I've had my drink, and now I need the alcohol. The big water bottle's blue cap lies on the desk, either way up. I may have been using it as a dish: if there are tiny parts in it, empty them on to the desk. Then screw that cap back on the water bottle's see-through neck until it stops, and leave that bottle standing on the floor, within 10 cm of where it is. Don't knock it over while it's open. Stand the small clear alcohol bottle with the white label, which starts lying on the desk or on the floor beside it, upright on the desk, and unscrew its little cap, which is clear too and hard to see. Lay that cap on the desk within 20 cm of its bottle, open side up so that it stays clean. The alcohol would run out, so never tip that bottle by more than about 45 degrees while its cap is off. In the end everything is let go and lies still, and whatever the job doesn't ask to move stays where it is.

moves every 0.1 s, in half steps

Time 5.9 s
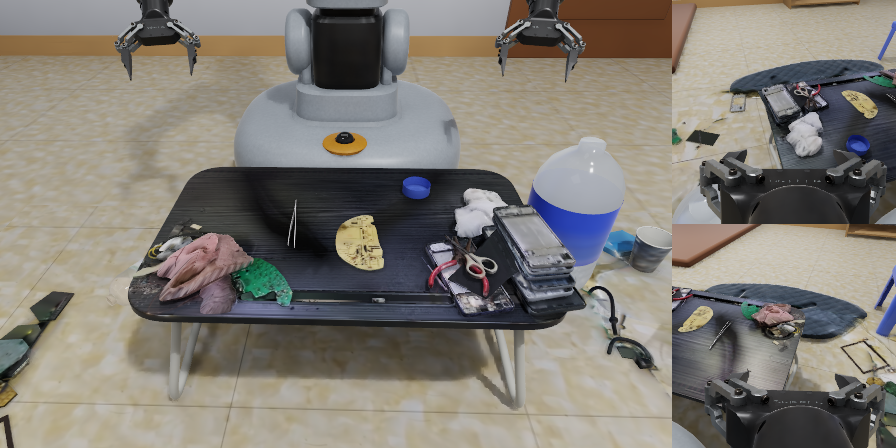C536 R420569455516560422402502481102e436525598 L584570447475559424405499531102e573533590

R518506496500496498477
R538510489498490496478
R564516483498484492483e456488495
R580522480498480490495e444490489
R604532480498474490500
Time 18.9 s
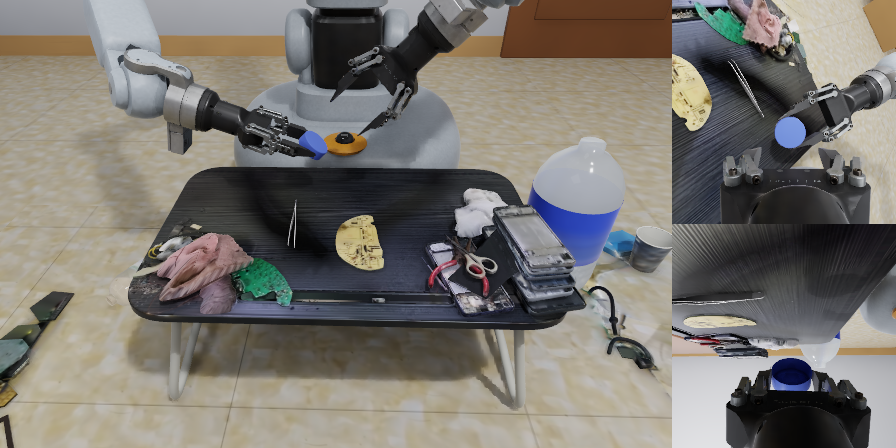C536 R489587426595530489513495599048e383524506 L500577427431572508439436547070e609461456

R496496494494496504490 L454524483508492496500
L478514491504496498500
L492508496
L500504498e492494496
L500504500e492494496
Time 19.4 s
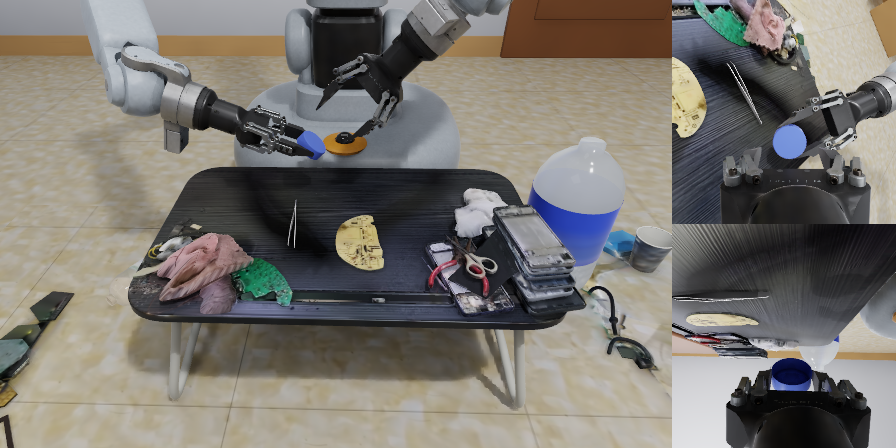C536 R489587425595531489512497599048e383523505 L496579425431572508437436544070e604462452

hold
hold
hold
hold
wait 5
L490508500
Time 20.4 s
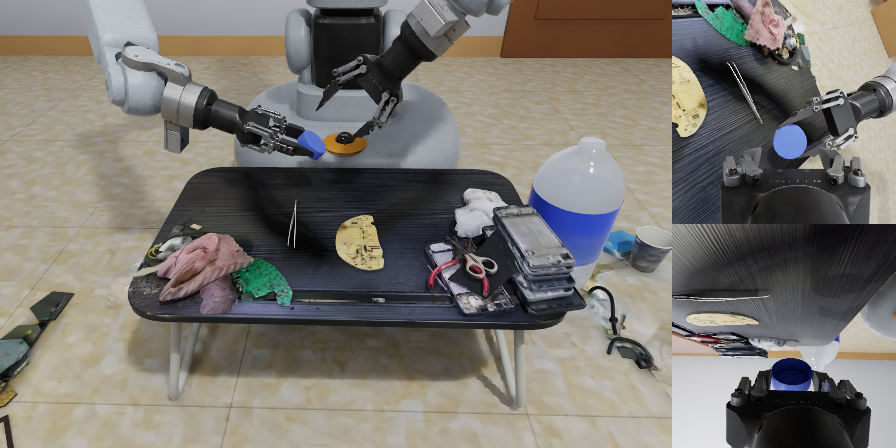C536 R489587425595530489512497599048e383523505 L495580425432572508437436543070e603462451

L482516502
L476522507
L474524507
L474526505
L474524505
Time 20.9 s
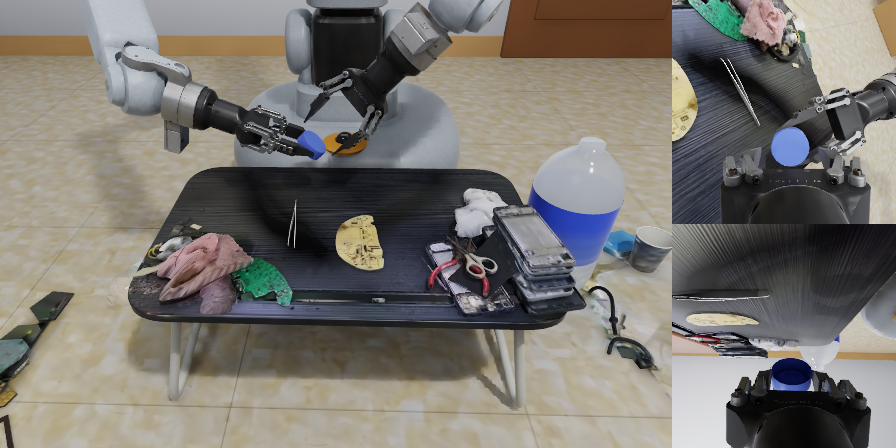C536 R489587425595530489512497599048e383523505 L490586426432573508437436543070e599466448

L480520502
L484514502
L490508500500500500465
L492504500500500500465
L494502500500500500474
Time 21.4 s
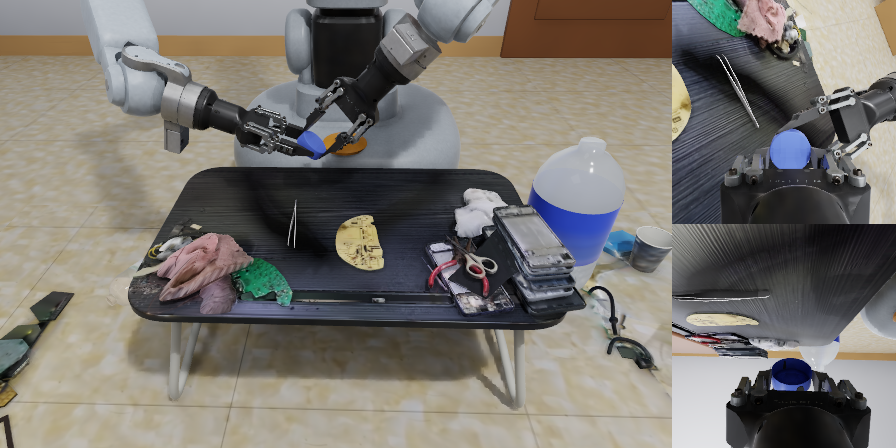C536 R489587425595531489512497599048e383523505 L487589427432573508437436543048e596468446

L496500500500500500487
L498498498500500500487
L498498498500500500487
hold
R502498500500500500527
R502498500500500500527
R500498500500500500522
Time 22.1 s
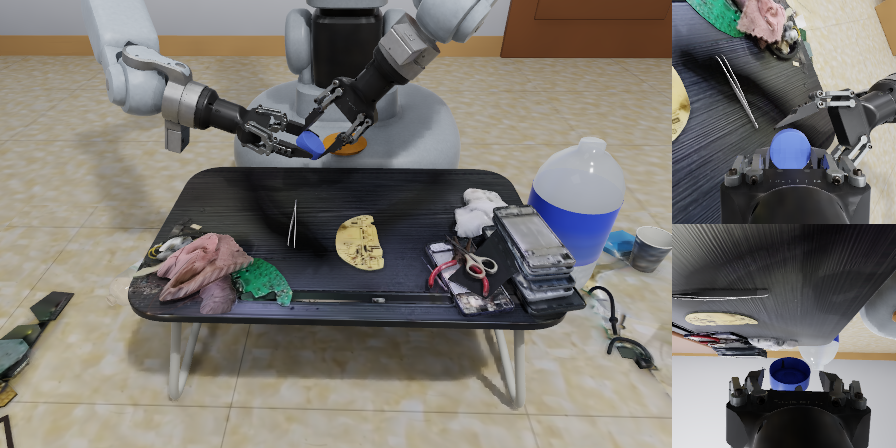C536 R489586426595530489512497599070e383523505 L487589427432573508437436543048e596468446

R498502498500500500507
hold
hold
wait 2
R482492502 L512492500
R464484505 L522484499
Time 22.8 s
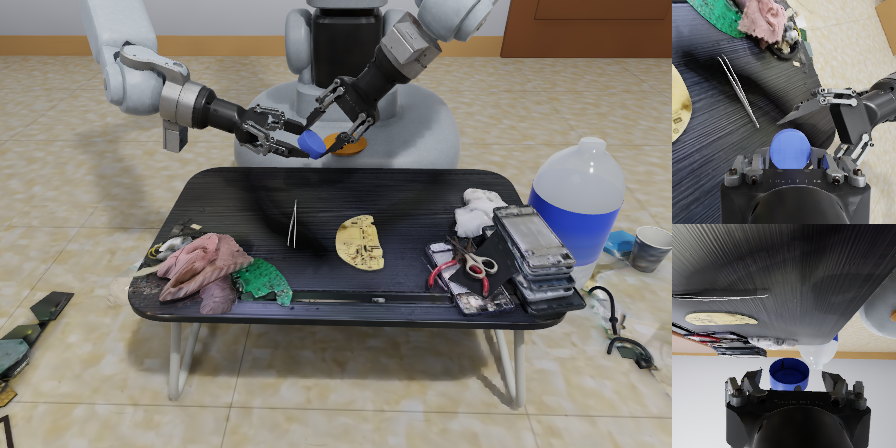C536 R487586426595530490512497599074e382522506 L488588426432573508437436543048e597467447

R440476505 L548480505498502492490
R430472508 L568482512498504484490
R422470510 L594486518497504476490
R420470512 L611492523497504470490
R430476510 L623496527497502468490
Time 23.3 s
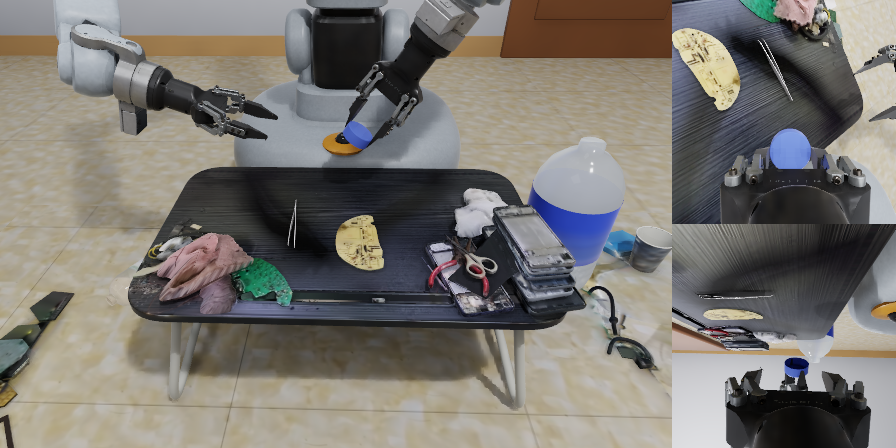C536 R470578428595530490512497599074e376513511 L510585429447585508427450546048e604456454

R442480507 L629498531497500468490
R462488505 L633502533499496468490
R476496505 L631502533501492470490e521444544
R490500504 L631500533501484474490e521446548
R494502502 L633500531501480476490
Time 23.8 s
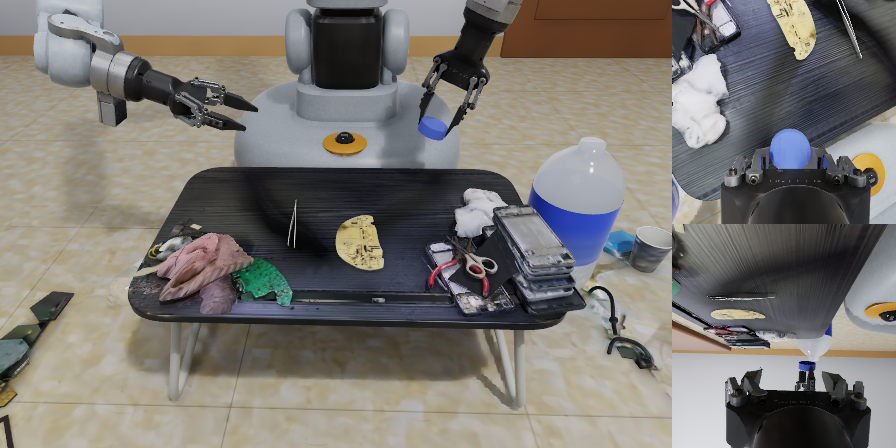C536 R463575428595530490512498599074e374510513 L543586436471596504413472540048e612443465

L633500535503476478490
L631500533504474480490
L631500533504468482490e527466559
Re502508508 L631498533504466484490e519464556
Re502510508 L635496531504464484490
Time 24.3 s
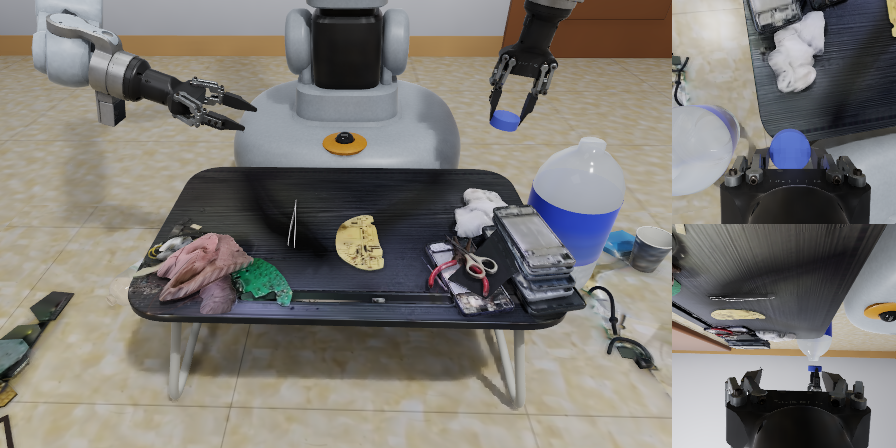C536 R463575428595530489512498599074e374510514 L577585443487599502402487515048e620436480

L633496531502460484490
L627494529502460486490
L621494527502462488490e507474548
L607494522500466490490e499474534
L594494518500470492490
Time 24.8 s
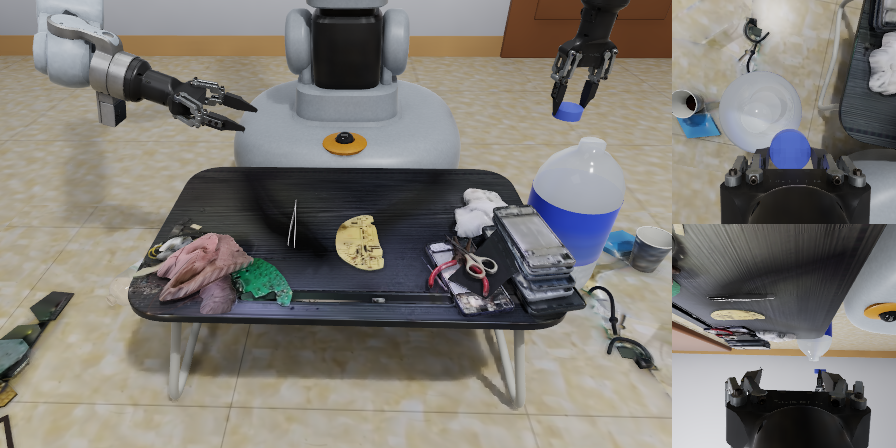C536 R463576429595530489512497599074e374511514 L606584450497600500402497483048e623431492

L568494514500478496490
L552496511498482496490
L524498505498490498490
L508500502e494494496
Le494496492
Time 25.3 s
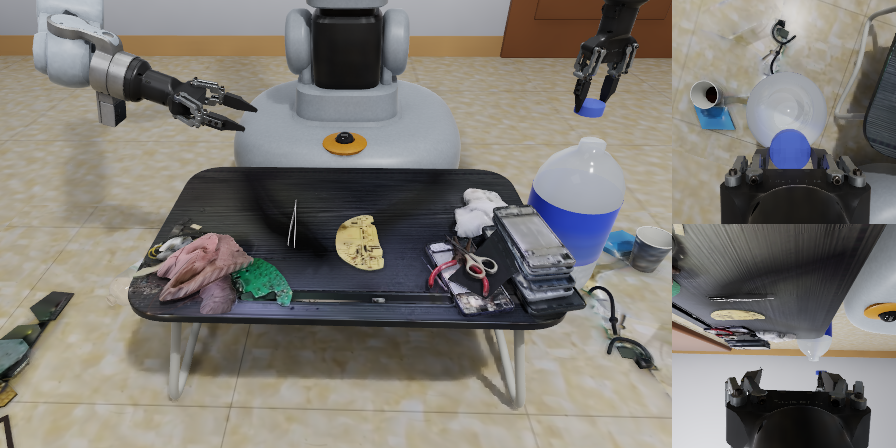C536 R463576429595530489512497599074e374511514 L614583451500600499404499473048e623429495

hold
hold
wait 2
L502510492
L506520482502500500490
L507530472504500498490
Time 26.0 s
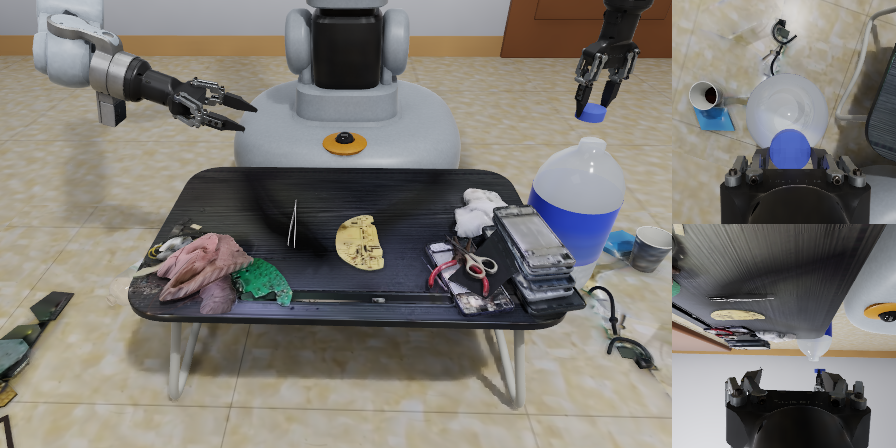C536 R463576429595530489512497599074e374511514 L615586449500600500404500473048e624432492

L509536468
L507538470
L507536476502500498490e497530460
L506530484e495522466
L502522490
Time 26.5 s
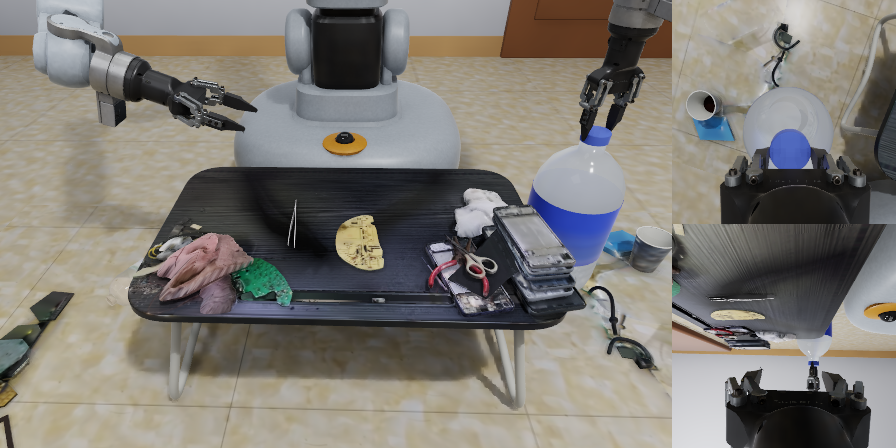C536 R463576429595530489512497599074e374511514 L617594443501600501404502473048e624439484

L500514502
L500506502
hold
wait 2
L498500502500500500506
L498504502
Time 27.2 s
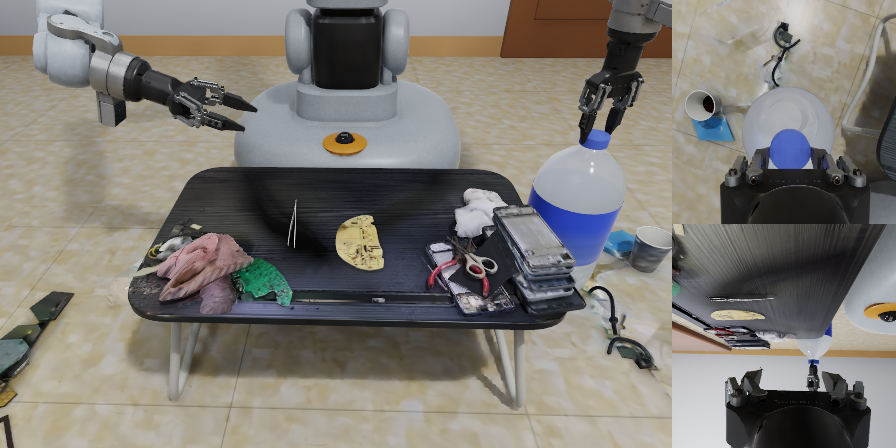C536 R463576429595530489512497599074e374511514 L617595443501600501404502473049e624440483

hold
hold
hold
L500512502502534500500
L500516502502566502500
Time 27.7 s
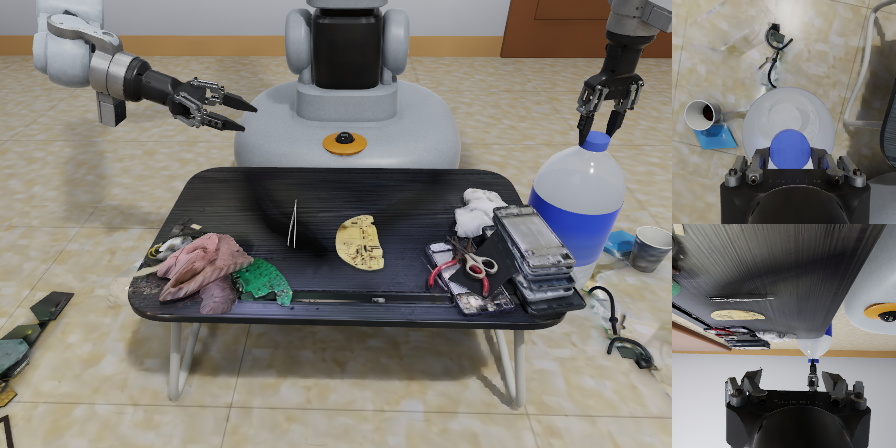C536 R463576429595530489512497599074e374511514 L617597443502600501401502490049e623440482

L498512502502574502500
L500504504502574502500e471486471
L498500506504576502500e463480465
L500500506504576502500
L498504504502576502500
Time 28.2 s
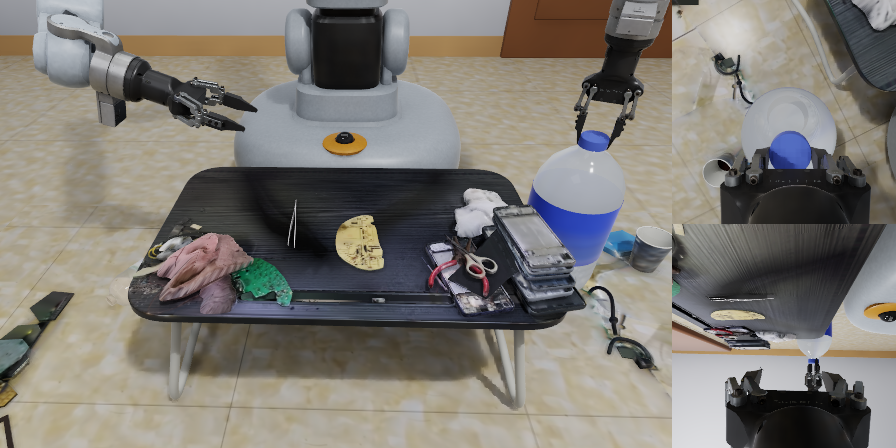C536 R463576429595530489512497599074e374511514 L617598442501600502418500557049e618438476

L500508504502576502500
L498508506504576502500
L500508504504576502500e486500482
L500506504504576502500e490502488
L500500500500500500500
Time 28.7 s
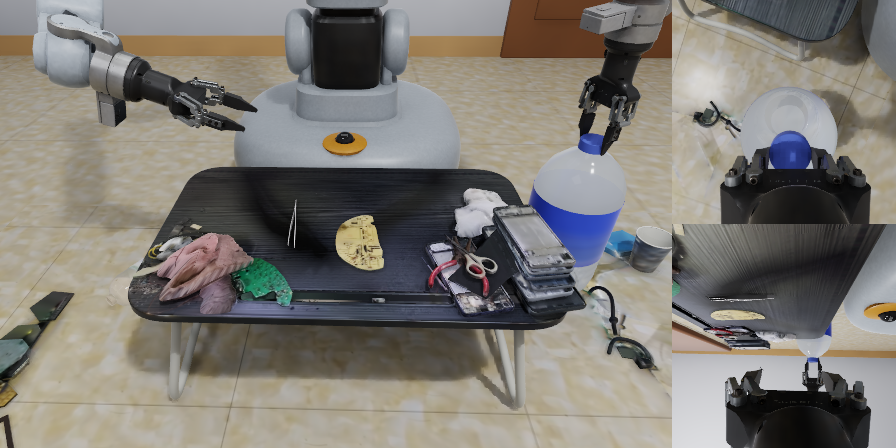C536 R463576429595530489512497599074e374511514 L617599442502600503465498594049e613437471

L500500500500500500500
L498500500500518502500
L498498504502510500500
L498498504
L498498504
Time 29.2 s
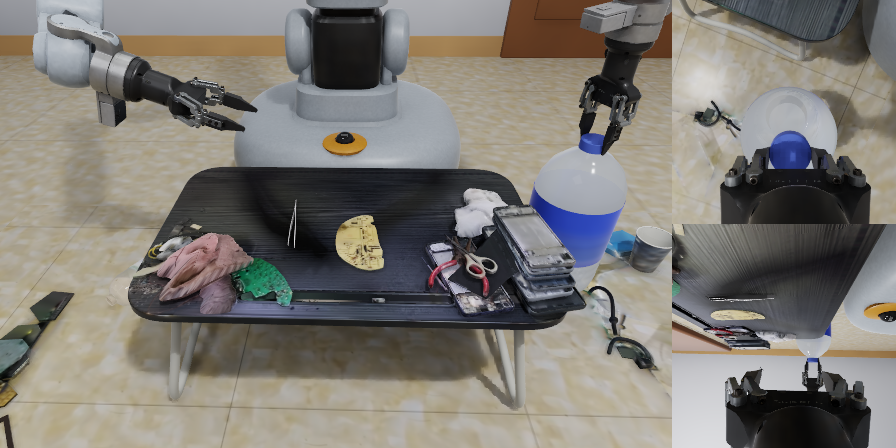C536 R463576429595530489512497599074e374511514 L617599441502600502468498595049e613437471

L498498502500500500514
L498498502500500500508
L500500502500500500505
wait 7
L502496496
L506492494
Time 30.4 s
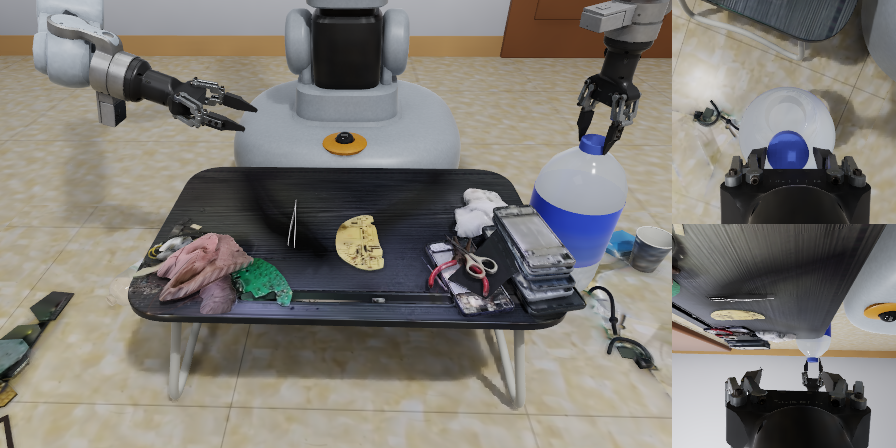C536 R463576429595530489512497599074e374511514 L617598442502600503468498595057e613437471

L504492496500500500495
L504496498500500500495
L500500500500500500494
L500500500500500500494
L500500500500500500494
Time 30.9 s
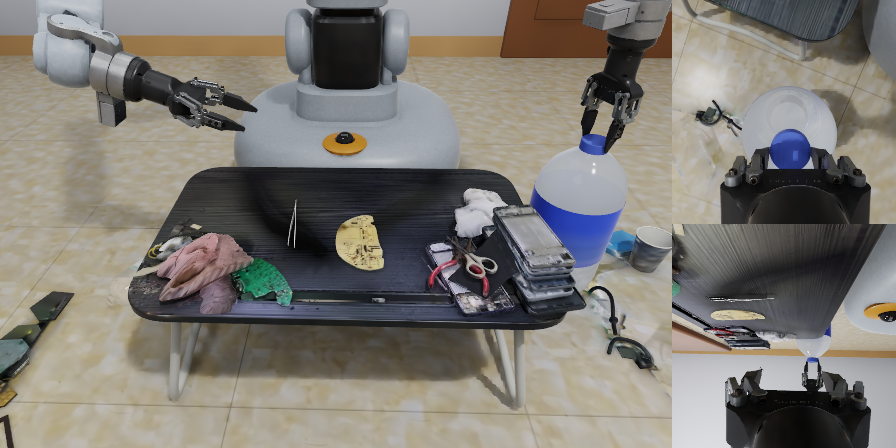C536 R463576429595530489512497599074e374511514 L618597441502600502468498595049e613436471

L500500500500500500494
L500500500500500500494
L500500500500500500495
L500500500500500500495
L500500500502538502507
L500500500502576502500
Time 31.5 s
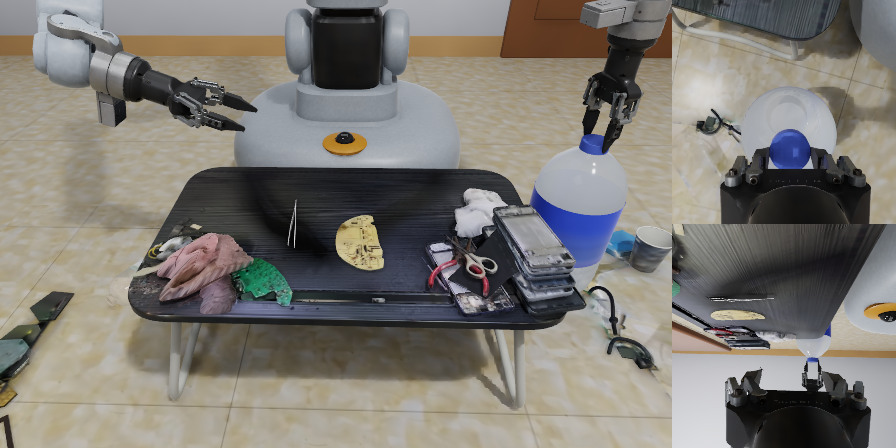C536 R463576429595530489512497599074e374511514 L618597441502600503487498599049e612436471

L502500500502588502500
L500502502502588502500e488500488
L500502502504588502500e496500496
L498500500504588502500
L500500500502588502500
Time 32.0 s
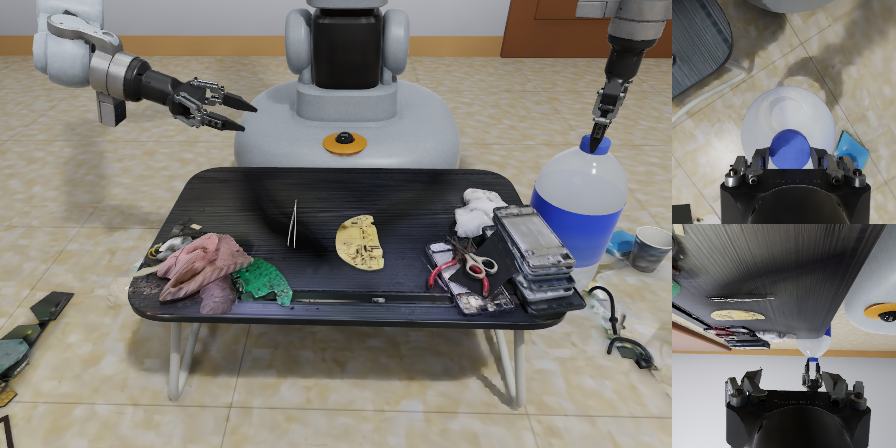C536 R463576429595530489512497599074e374511514 L617597441502600503565496576049e608435467

L500500502502588502500
L500500504504586502500e502502500
L500500504504586502500e508502506
L500500500500548502500
L500500498500512500500
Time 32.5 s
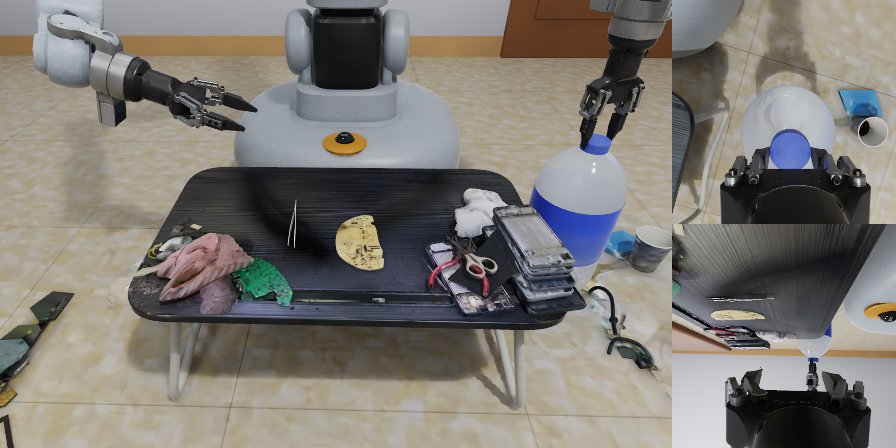C536 R463576429595530489512497599074e374511514 L617597441503600503597496524049e607435466

hold
hold
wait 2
R492506498512510498528 L500498500500500500523
R482514494522520497527 L500496500500500500523
R466524495534530497520 L500482500500500500518
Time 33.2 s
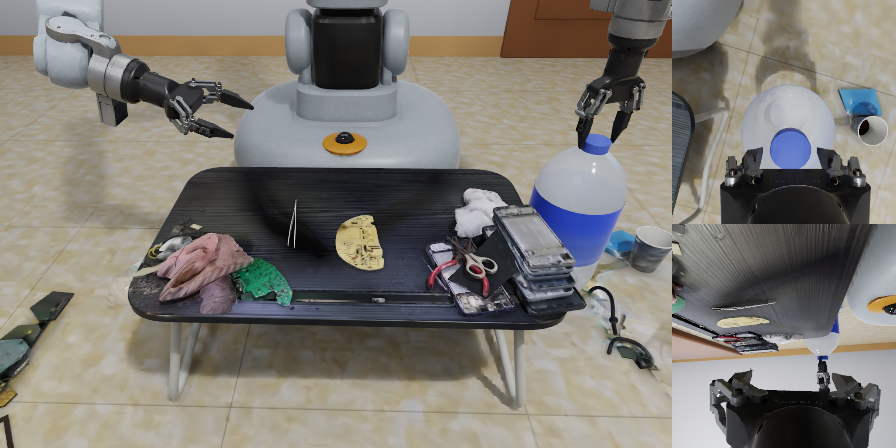C536 R460577427594530483522486597098e373509516 L617597441503600503597496524068e607434467

R460530495542538495506 L500470502500500500505
R448540495552546495500 L498454502
R442546495558550495500 L498444504
R434552496562554497500 L500440502
R430556496564556497500 L500440502e495456540
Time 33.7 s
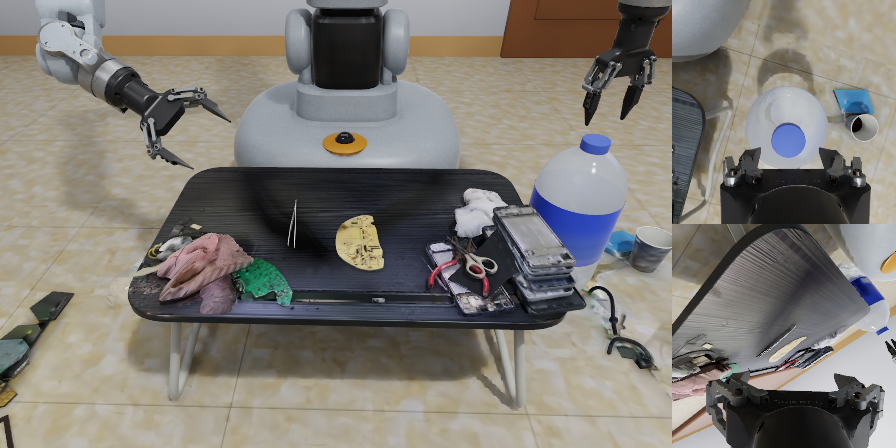C536 R446587423582540459557444560100e370503523 L617584441503600503597496523071e604425472

R424564498564556497500 L500458502e499470530
R420568496562556499500 L500476502
R416574492560556503500 L500492506
R414576490556554507500 L498498504
R414584492552550511500 L498500504
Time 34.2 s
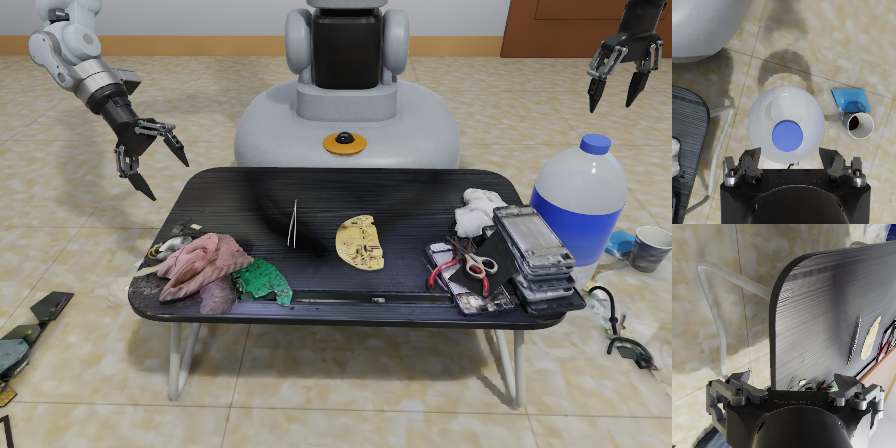C536 R424606421557567452571431488100e370501524 L617580440504600503597496524071e603422476

R414588490550546515500e514542490 L498500504
R420590488548538521500e519558476 L498500504
R424590488547534525500
R434590490547524533500 Le490498490
R440588491549516539500 Le488498490
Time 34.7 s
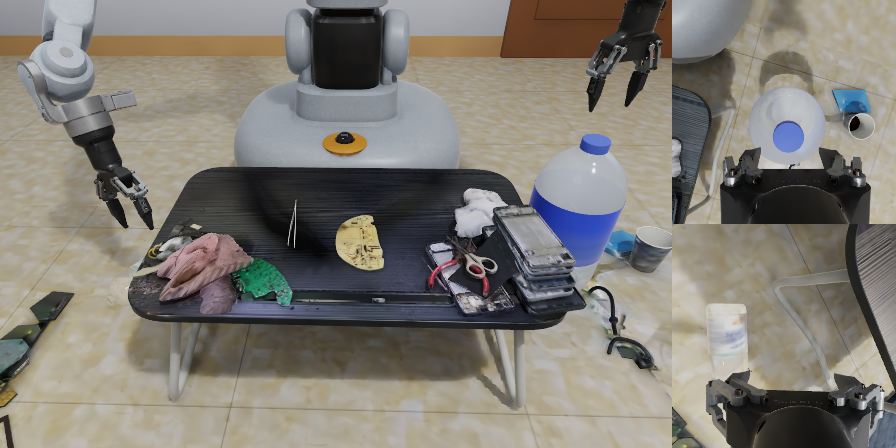C536 R404631422524594477574467441100e376515515 L617580441503600503597496523071e603421476

R454578493547508541500
R460570495547500543500
R470554497541494539500
R476542497535492535500e573526390
R476528501527492529500e560510413
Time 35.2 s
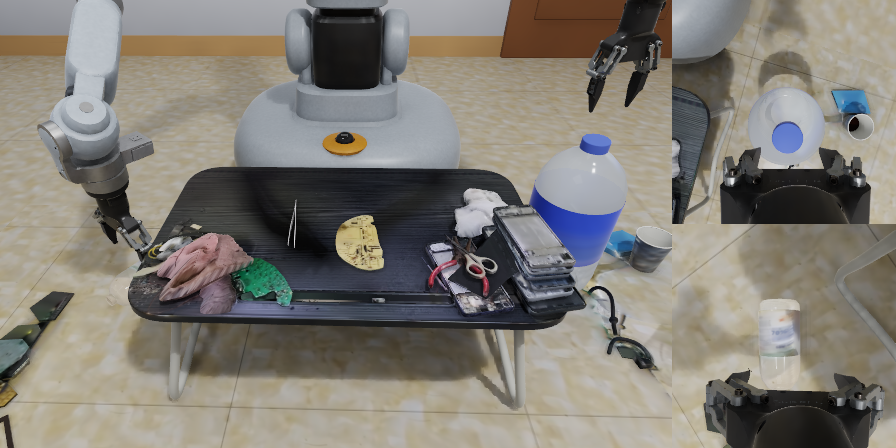C536 R396647423490599514578516440100e393528491 L617580441503600503597496524071e602421475

R480518500521492524500
R486506498512496512500
R494502498
R492496498
R496498500
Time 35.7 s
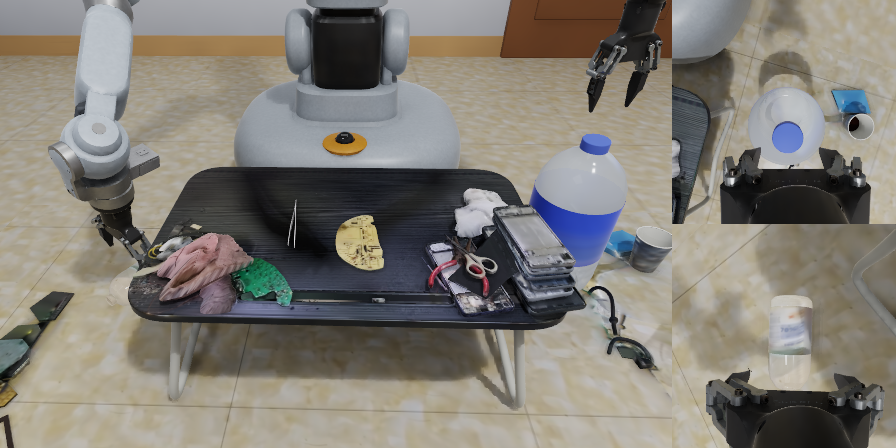C536 R394649423482596521578526443100e400530483 L617580441503600503597496524071e602421475

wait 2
R498514506
R498530516
R499546526500502502500
R499556530
R497564530e520512492
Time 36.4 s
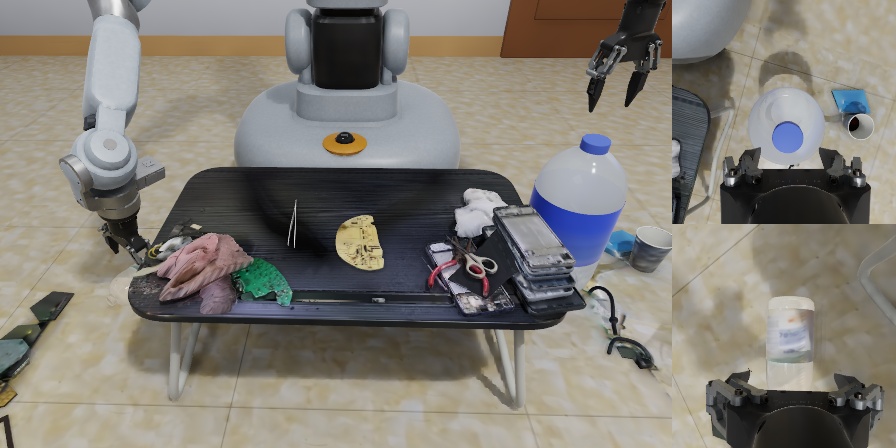C536 R394657426482596520578526443100e402532483 L617580441503600503597496524071e602421475

R493566530e524512487
R485556524
R484548514
R490540514
R492532514
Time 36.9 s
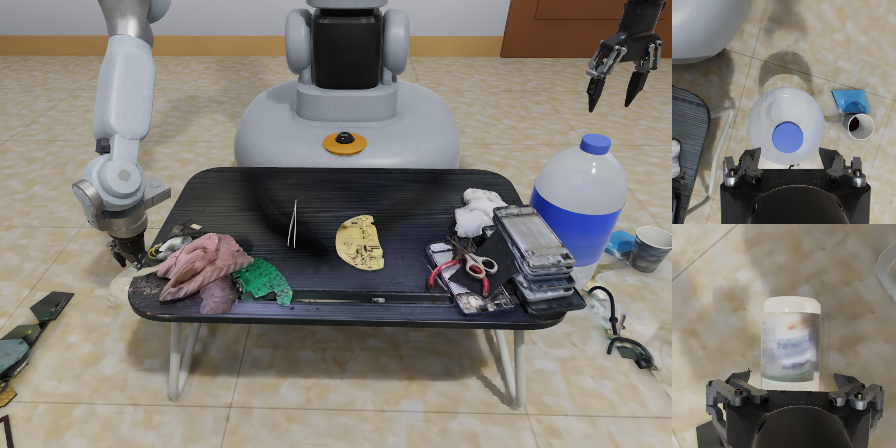C536 R392669430482596520578526443100e409536480 L617580441503600503597496524071e602421475

R494520510500500500460
R496514508500500500460
R496508508500500500462
R498504506500500500482
R500504506500500500488e500496494
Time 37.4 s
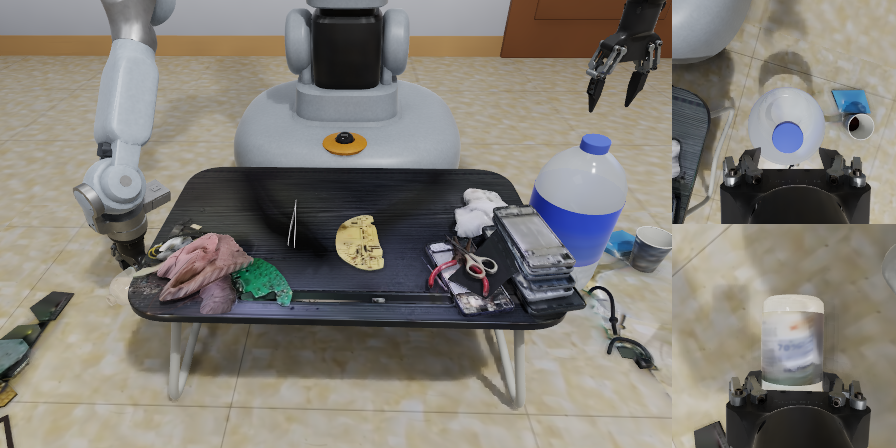C536 R391671430482596520577526442068e411537479 L617580441503600503597496524071e602421475

R500504504500500500488e502496494
R500504504502498502488
R500504504
R500502504
R500502504
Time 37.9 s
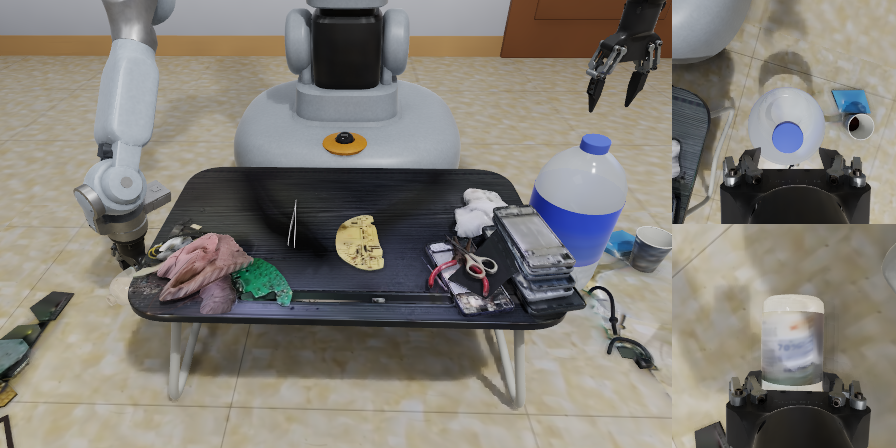C536 R391671430482596520577527443068e410535479 L617580441503600503597496524071e602421475

R500502504
R502486502
R502470502
R506446492494494492490
R512430486488486486490
R518408482477474479490
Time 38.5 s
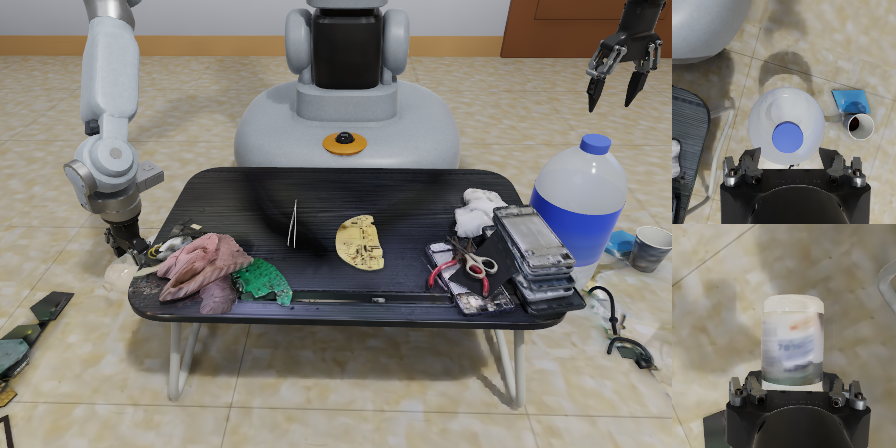C536 R392660430486598514583519447068e396527486 L617580441503600503597496524071e602421475

R528396479469462471490
R536382481463452463490e386384585 L498502500500496504480
R540374485459448459490e406380584 L494502498498494506480
R542366491461448463490 L486502496494484512486e514504510
R544362495463452467490 L474502491490474518500e524504519
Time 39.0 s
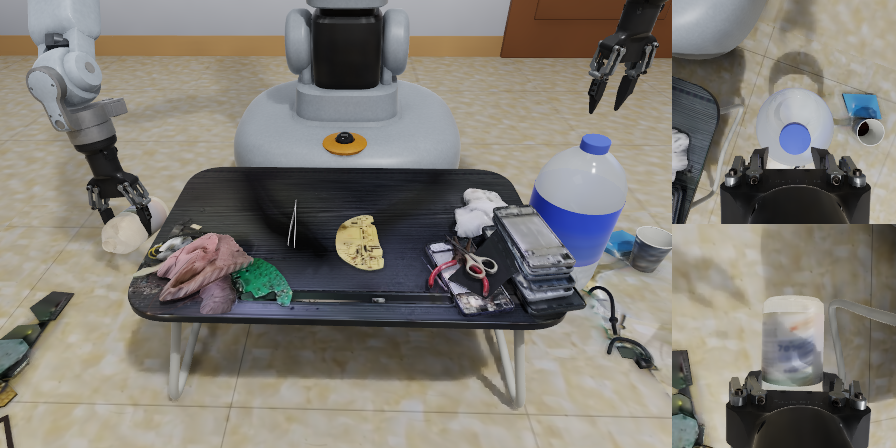C536 R401631426519596482597478487068e373503507 L614580440497600501595503531053e605422477

R558364495467452469490 L462504491487460530500
R560366497469454471490 L446506487483450542500
R572374496471456471490 L436508487483440550500
R580382498473456471490 L428508486483434554500
R596394498475456471490 L422508486487432558500
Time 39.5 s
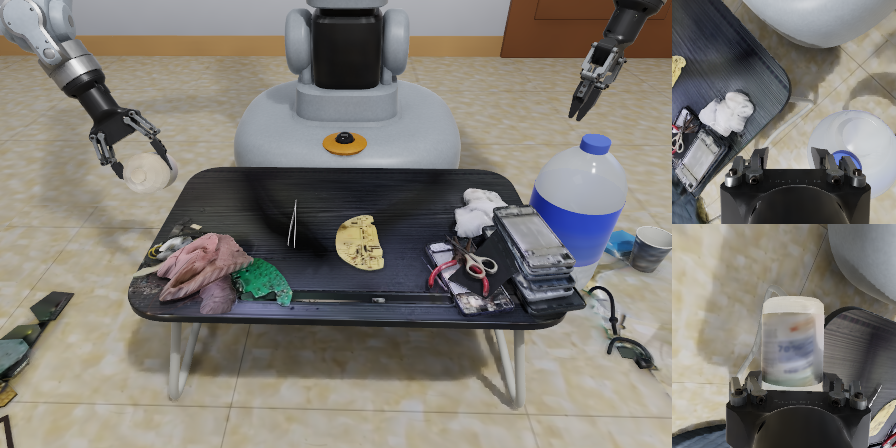C536 R419601427553581475583456534068e368490517 L599582436463590476559543569052e621431489

R604404494473456471490 L418508488489432562500e584578574
R618420495471456471490 L414506488496434566500e580590570
R624436497469456471490 L408504488502436568500
R636452501465456469490 L402500486506442570500
R638462501461456469490 L392498488510446574500
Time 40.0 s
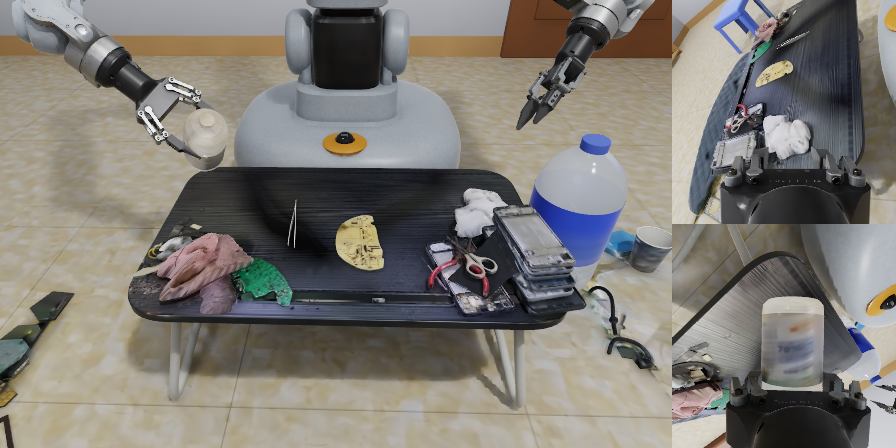C536 R449585427580557483549454574068e369494513 L577583432440560446481555582052e638456506

R640478507459460469490e521566464 L384492489516458576500
R640484509457466469490e529578465 L376486489516470576500
R642488509453474465490 L374478483516486572500
R640490511451478461490 L370474483516500568500
R624502509457486463490 L375464473507520558500
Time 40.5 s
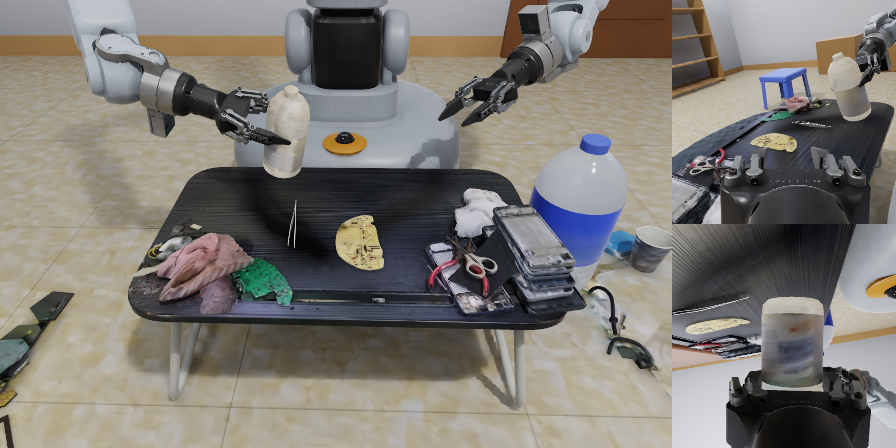C536 R484581430596524489516482597068e377512504 L543580433419526447448514584052e640500530

R610510507463492467490 L375464477503534552500
R576520504473496477490 L387470475501544540500
R550528503484498484490e546572503 L390474481499550534500e412650434
R520532496492502492490e534556515 L409474478497546526500e412624420
R506526494 L420478480497542522500
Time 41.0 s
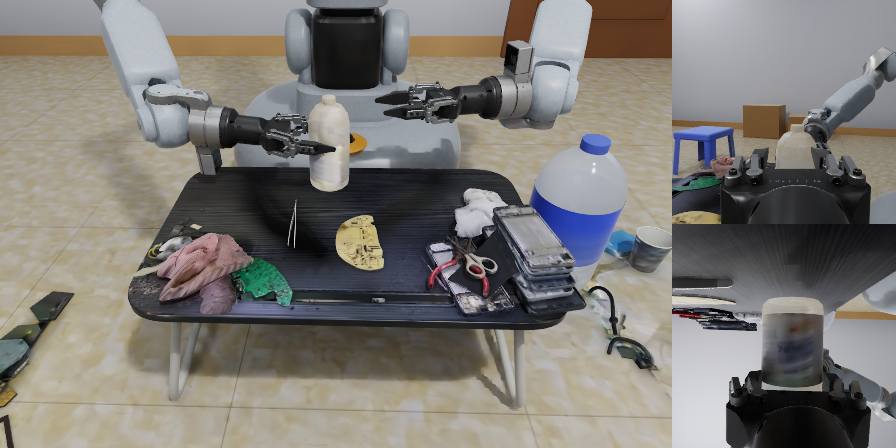C536 R498587431599507489511497599068e388528502 L514573432401497486486500599052e622536521

R498516494 L444484481496532514500
R498504494 L456490485498524510500
R500498496e506514512 L480498490500512504500
R500498496e504512514 L494500492
R500496496 L502500496
